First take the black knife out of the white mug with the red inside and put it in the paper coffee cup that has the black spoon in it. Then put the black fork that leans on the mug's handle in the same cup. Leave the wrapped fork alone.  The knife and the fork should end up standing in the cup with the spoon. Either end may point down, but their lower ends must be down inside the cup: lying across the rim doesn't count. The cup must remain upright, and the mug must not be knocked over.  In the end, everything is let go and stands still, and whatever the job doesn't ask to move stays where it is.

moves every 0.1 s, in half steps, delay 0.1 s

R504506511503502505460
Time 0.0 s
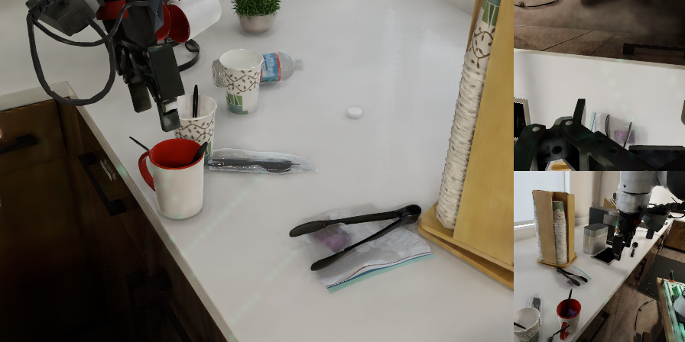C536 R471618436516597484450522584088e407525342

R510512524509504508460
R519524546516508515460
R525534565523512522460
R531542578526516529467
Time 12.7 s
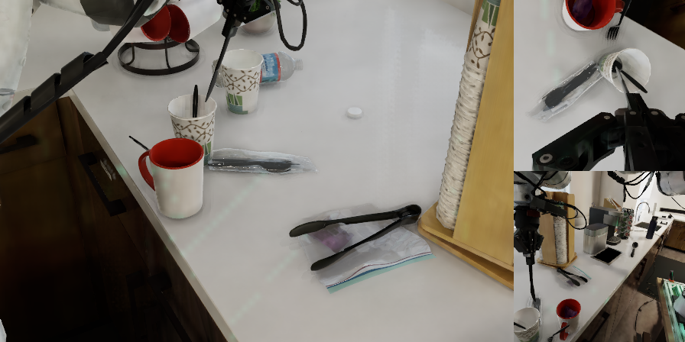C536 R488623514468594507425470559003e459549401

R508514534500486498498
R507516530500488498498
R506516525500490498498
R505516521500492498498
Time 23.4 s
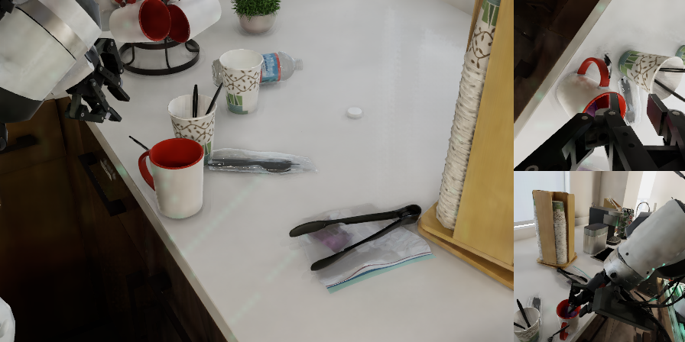C536 R447644490530583546529446579033e428525368

R489516484504510511500
R488512486503504509500
R486512485503502507500
R486510485
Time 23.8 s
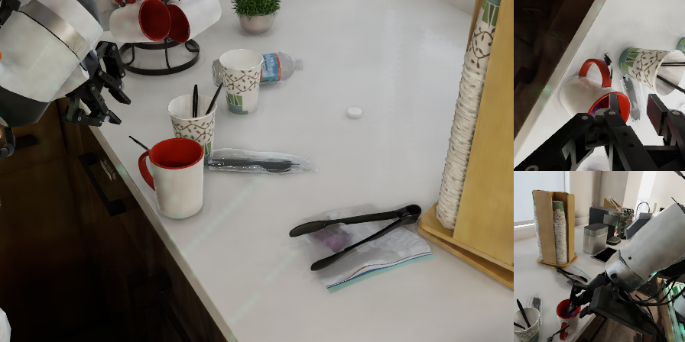C536 R447645490531583546535445576033e428525369

R488510486
R490510486
R494506489
R497502491
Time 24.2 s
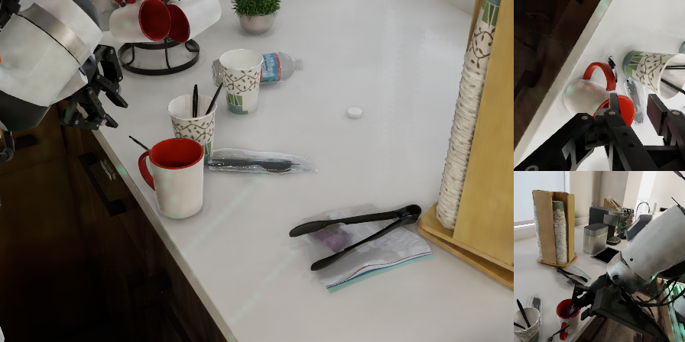C536 R446646489529584547536445576033e428525369

R499498496
R500494498
R500492498
R502492498
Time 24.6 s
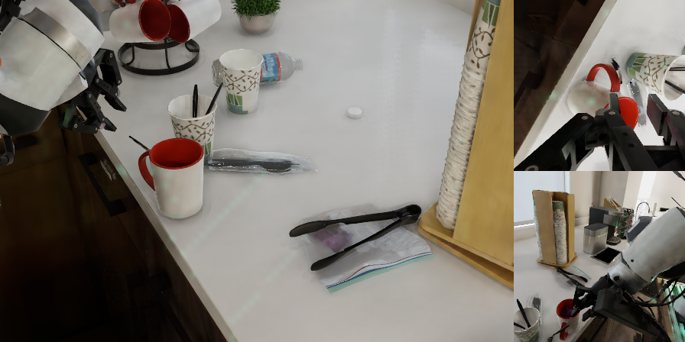C536 R445647488528584547536446576033e428525369

R500494498
hold
hold
hold
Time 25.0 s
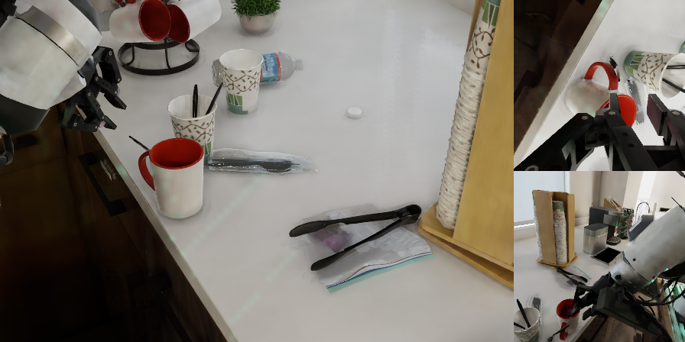C536 R446646488529583547536445575033e427525368

hold
hold
R500502502492480488500
R500502502484458477500
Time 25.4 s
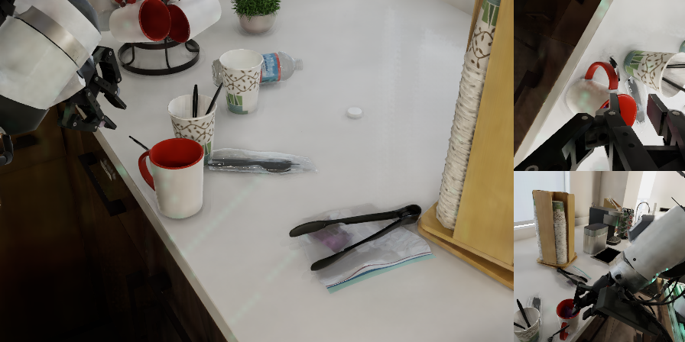C536 R446646488529583547536445575033e427525368

R500502502473424457500
R502502502465398443500
R502502502461384434500
R502502502459380432500
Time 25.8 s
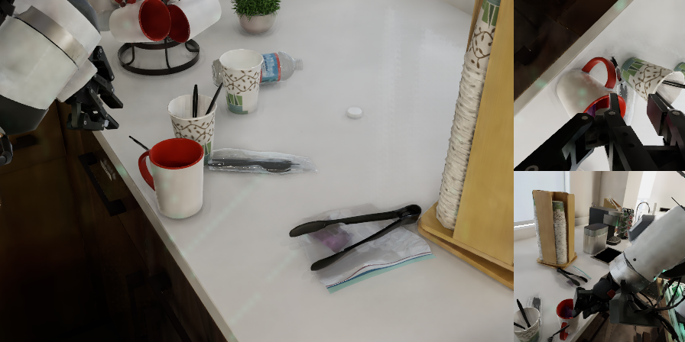C536 R445646488529583547502450587033e426525368

R505512507465400441491
R508522512472422453491
R511534518475434459493
R514544527476440461500
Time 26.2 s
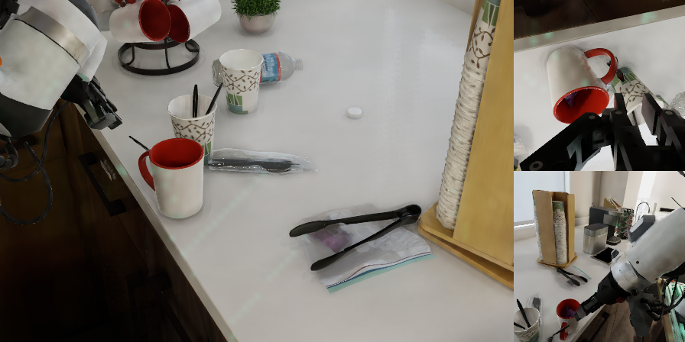C536 R445647487530583548455468583023e427525369

R518552536476442461500
R520556540474442461500
R521560546477448466500
R520558548481456470500
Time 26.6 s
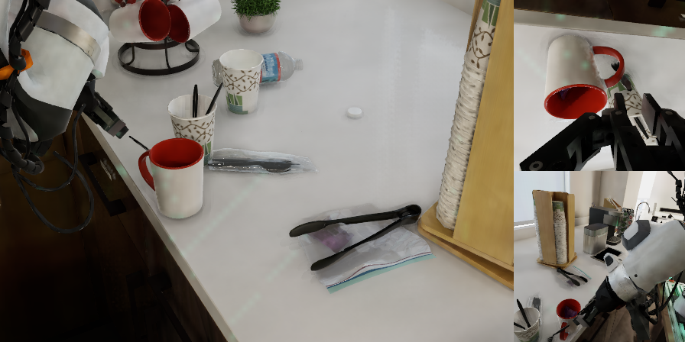C536 R446652488532582547433484573023e432526373

R519554546484464475500
R516544539487470480500
R516538537489476484500
R517532533493480485500
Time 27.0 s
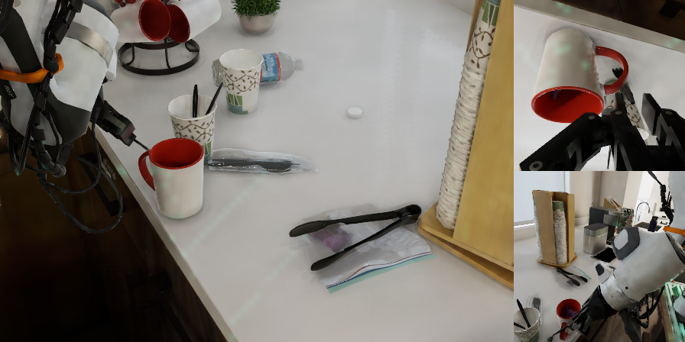C536 R448658492532583546425493565023e439529379

R517530533492482486500
R517530531494484487500
R515528529494486487500
R516528527494486487500
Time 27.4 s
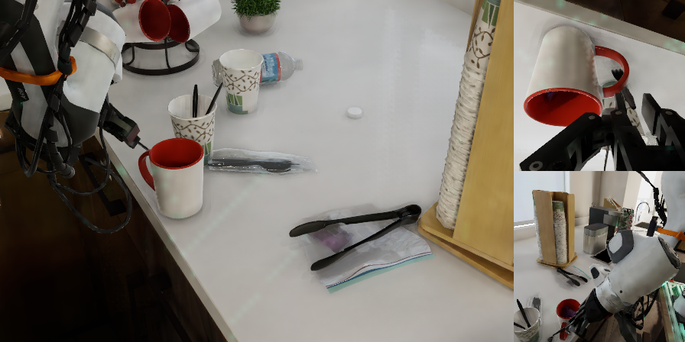C536 R449660494532583546423494563023e442531382

R516528527496488489500
R514524525496488489500
R512520522496488489500
R511516520496488489500
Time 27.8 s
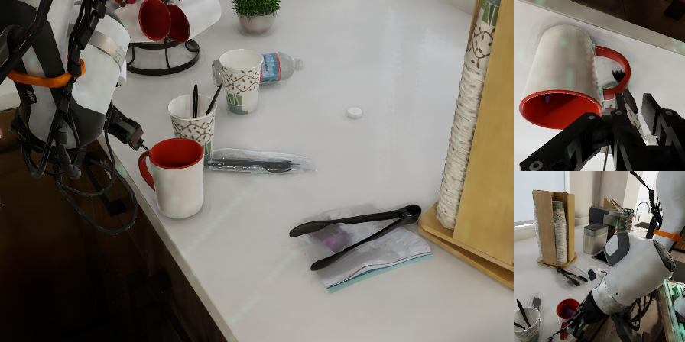C536 R450662495532583546422495563023e444532384

R509514518496488489500
R509514516496488487500
R509514516496488487500
R508514514495490491500
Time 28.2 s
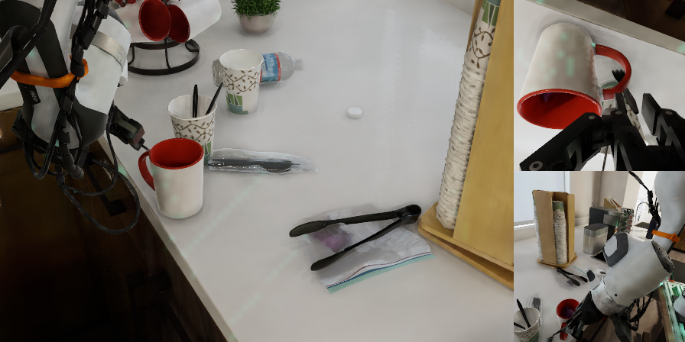C536 R450663496532582547421496562023e444533385

R504510511497494493500
R503506507496496497500
hold
hold
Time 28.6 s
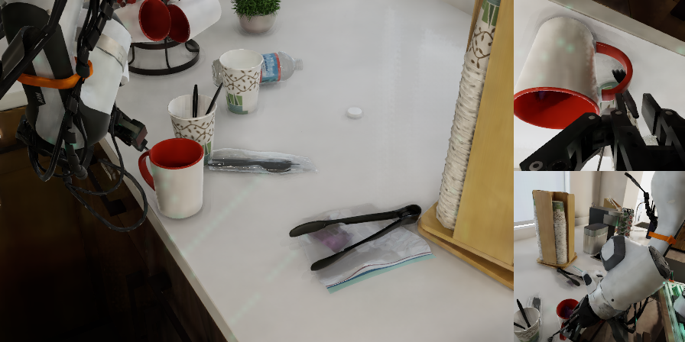C536 R451664498533582546419499559023e445534387

R501496496
R499496496
R499496496
R499496496
R499496496
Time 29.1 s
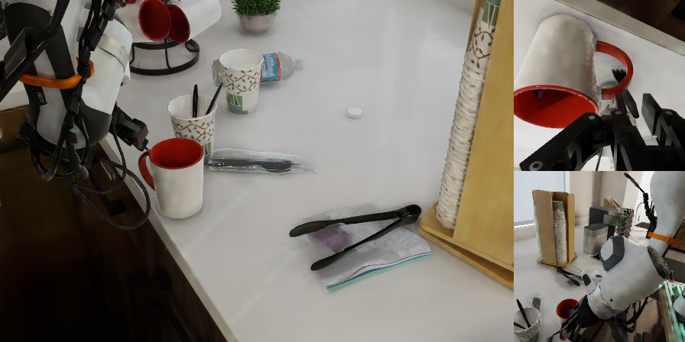C536 R451665498533582546419500559023e445534387

R499496496
R499496496
R499496496
R499496496
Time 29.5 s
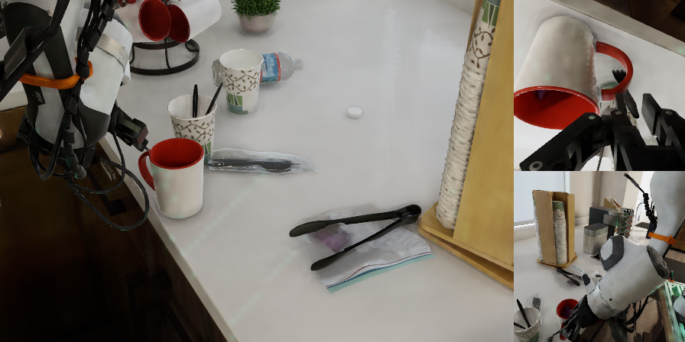C536 R451665498533582546419500559023e445534387

R499496496
R499498496
R499500496
R499500496
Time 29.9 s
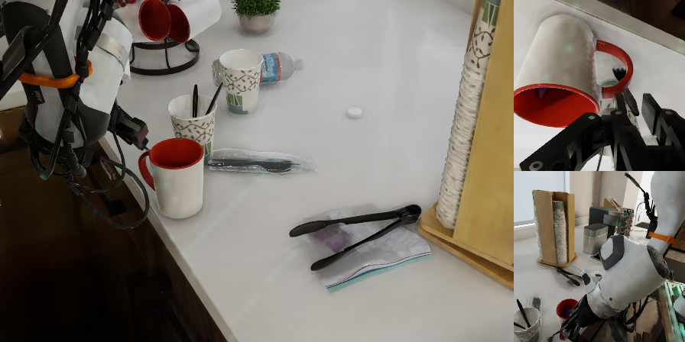C536 R451664498534582546419500559023e445534387

hold
hold
hold
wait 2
R500500500502500500477
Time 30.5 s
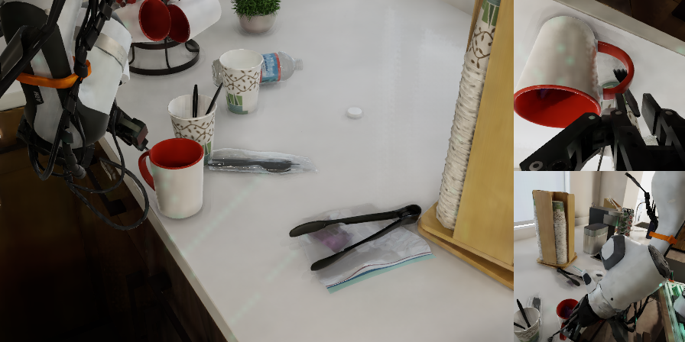C536 R451664497534582546419500559023e445534387

R500500500502500500477
R500500500502500500481
R500500500502500500491
R500500500502500500493
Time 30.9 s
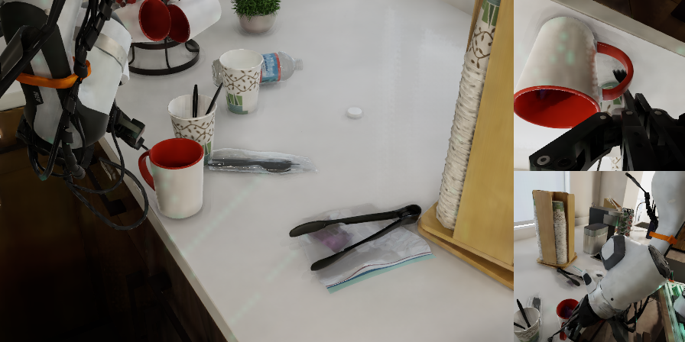C536 R451664497533582546419500559008e445534387

R502500500502500500493
R502500500502500500493
hold
hold
